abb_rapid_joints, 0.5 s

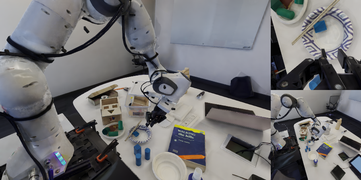R joints -5 40 -13 -116 31 128 73, 459 -99 120, -28 38 -88, 83 -35 -42, 28. Camera -11 -470 647, 62 64 -45, 71 -71 -2
MoveAbsJ [-5.2,40.5,-13.3,-116.0,30.5,127.5,73.1], vmax, fine, tool0;
g_MoveTo 28.5;

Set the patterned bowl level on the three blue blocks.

MoveAbsJ [-3.4,56.2,-14.9,-93.7,25.6,112.2,87.9], vmax, fine, tool0;
g_MoveTo 28.8;
